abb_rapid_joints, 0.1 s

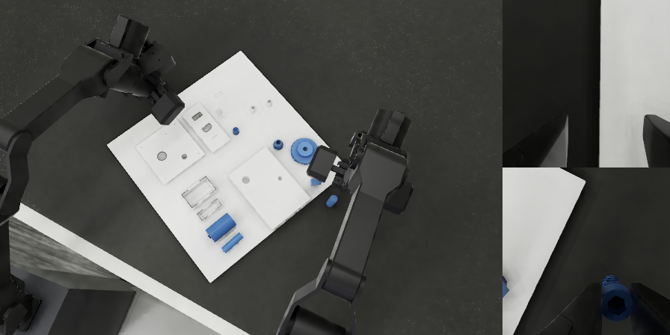R joints -5 123 105 -62 0 0, 457 -292 76, 18 -1 -98, -9 -100 0, 9. L joints -7 131 107 -43 11 21, 528 151 54, 37 -24 -90, -50 -86 2, 30. Camera 185 -180 897, 27 11 -96, 34 -94 -1
T_ROB_R: MoveAbsJ [-5.3,123.3,105.2,-61.5,-0.3,-0.4], vmax, fine, tool0;
T_ROB_R: g_MoveTo 8.8;
T_ROB_L: MoveAbsJ [-7.0,130.5,107.4,-42.9,11.2,20.6], vmax, fine, tool0;
T_ROB_L: g_MoveTo 29.6;

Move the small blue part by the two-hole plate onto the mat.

T_ROB_R: g_MoveTo 2.6;
T_ROB_L: MoveAbsJ [-19.7,134.9,116.9,-49.3,4.6,8.4], vmax, fine, tool0;
T_ROB_L: g_MoveTo 29.3;
